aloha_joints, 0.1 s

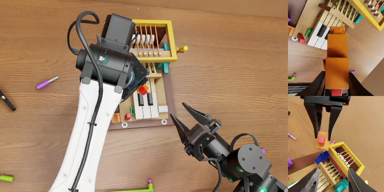R joints 43 51 33 6 5 -35, 264 -27 285, 78 60 -18, 58 -57 58, 39. L joints -15 100 104 -76 27 -56, 345 74 262, 14 -50 -85, 55 -68 49, 27. Camera 140 206 860, 27 -23 -93, -6 -97 23
[-0.269, 1.753, 1.819, -1.329, 0.464, -0.978, 0.28, 0.753, 0.889, 0.575, 0.104, 0.087, -0.609, 0.41]

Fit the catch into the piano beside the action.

[-0.342, 1.720, 1.817, -1.323, 0.711, -1.072, 0.00, 0.752, 0.921, 0.572, 0.117, 0.140, -0.600, 0.42]
